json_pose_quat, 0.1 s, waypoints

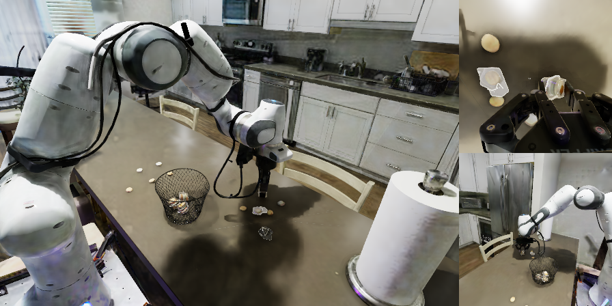R 628 -59 23, 0 0 -100, 80 60 0, 32. Camera -11 -507 590, 63 62 -47, 72 -70 4
{"arm": {"position": [0.628, -0.059, 0.023], "rotation": [0.001, 0.447, 0.894, 0.000], "gripper": 0.032}}

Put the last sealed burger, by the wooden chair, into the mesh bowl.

{"arm": {"position": [0.625, -0.060, 0.023], "rotation": [0.000, 0.445, 0.896, 0.003], "gripper": 0.012}}
